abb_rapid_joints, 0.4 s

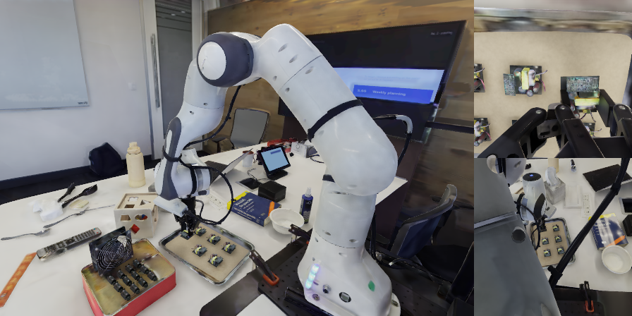R joints 20 46 -9 -123 25 166 67, 517 74 69, -3 1 -100, 98 20 -2, 33. Camera -131 487 664, 65 -68 -35, -70 -71 6
MoveAbsJ [20.4,45.7,-8.9,-122.7,25.0,165.6,67.2], vmax, fine, tool0;
g_MoveTo 33.3;

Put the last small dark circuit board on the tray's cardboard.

MoveAbsJ [20.6,50.5,-8.6,-118.7,26.3,168.0,68.8], vmax, fine, tool0;
g_MoveTo 0.0;
